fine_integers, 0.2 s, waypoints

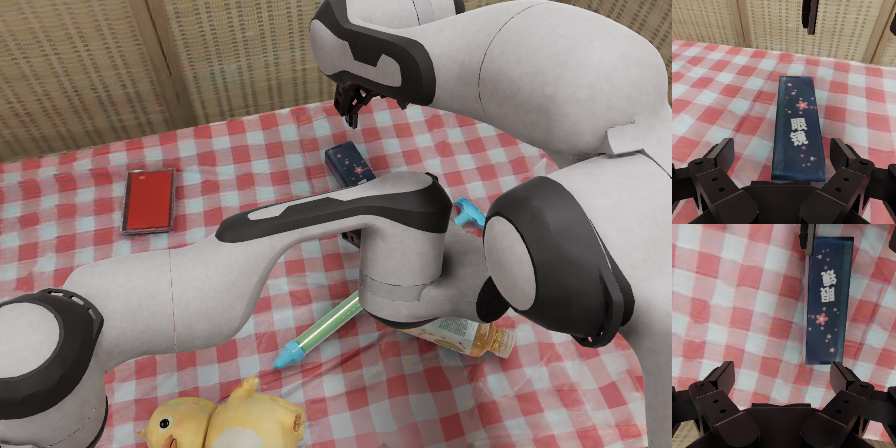R 741 -176 117, 0 0 -100, -25 97 0, 85. L 611 -133 59, 80 23 -55, 27 -96 0, 85. Camera 117 31 867, 50 -11 -86, -22 -98 0
74136,-17566,11748,-3888,31174,58,8499,61080,-13349,5894,-26289,-3617,-14149,8491

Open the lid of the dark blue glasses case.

74135,-17560,11749,-3878,31173,58,8500,59988,-15211,5896,-26509,-3272,-14128,8491
